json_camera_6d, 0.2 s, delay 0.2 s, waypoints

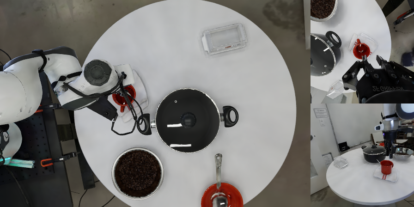R -154 -57 1220, -1 8 100, -88 -48 3, 38. Camera 1386, 1 -7 -100
{"arm": {"position": [-0.154, -0.057, 1.220], "rotation": [-0.482, 0.873, -0.073, -0.876, -0.481, 0.026], "gripper": 0.038}}

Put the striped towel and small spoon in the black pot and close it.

{"arm": {"position": [-0.150, -0.061, 1.229], "rotation": [-0.461, 0.885, -0.066, -0.887, -0.460, 0.022], "gripper": 0.038}}
